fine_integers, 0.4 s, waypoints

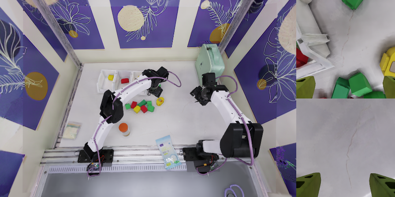R 317 -314 124, 41 -1 -91, -66 -69 -29, 50. L 389 -33 102, 35 2 -94, -48 -85 -20, 71. Camera -112 -8 853, 51 0 -86, -2 -100 -1
31684,-31437,12419,-26870,11524,-5843,5040,38940,-3327,10171,-28695,8065,-5111,7124

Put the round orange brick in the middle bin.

31700,-31455,12409,-26870,11532,-5841,5040,35711,-7170,9378,-29449,11671,-3824,7142
